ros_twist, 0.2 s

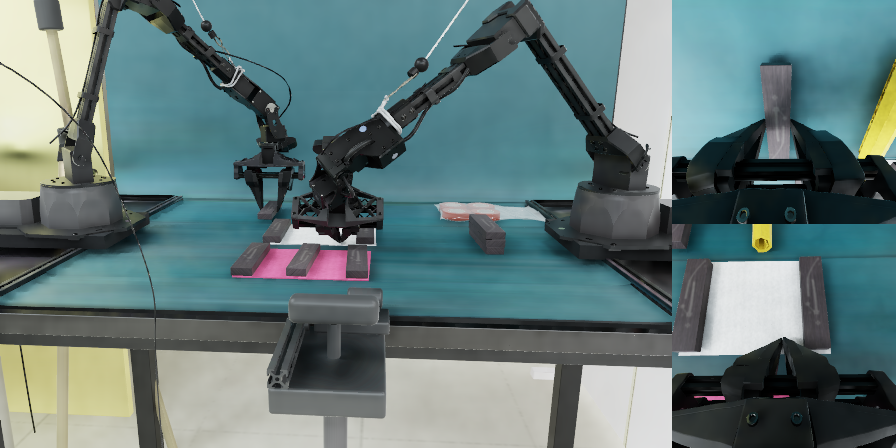R 5 -2 15, 72 1 -69, 1 -100 0, 0. L 232 168 21, 1 0 -100, 0 -100 0, 29. Camera -936 -62 265, 97 7 -23, 7 -100 0

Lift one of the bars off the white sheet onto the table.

right_twist: {linear: {x: -0.003, y: 0.000, z: 0.000}, angular: {x: 0.00, y: 0.00, z: 0.00}}
right_gripper: {position: 0.000}
left_twist: {linear: {x: 0.001, y: 0.000, z: -0.003}, angular: {x: 0.00, y: 0.00, z: 0.00}}
left_gripper: {position: 0.015}
